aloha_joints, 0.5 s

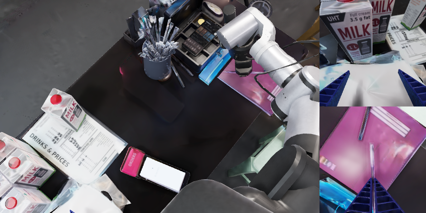R joints -23 -58 6 -60 -45 89 35, 257 -585 53, -26 -23 -94, -66 75 0, 7. L joints 25 11 -6 -133 14 47 94, 343 214 112, 79 -14 -59, -15 -99 3, 103. Camera 156 -31 1038, 22 -23 -95, -73 -69 0
[0.428, 0.192, -0.100, -2.313, 0.242, 0.815, 1.648, 1.00, -0.404, -1.005, 0.106, -1.040, -0.788, 1.551, 0.609, 0.06]

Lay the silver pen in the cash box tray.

[0.428, 0.192, -0.100, -2.313, 0.242, 0.815, 1.648, 1.00, -0.374, -1.044, 0.120, -1.239, -0.773, 1.465, 0.423, 0.00]
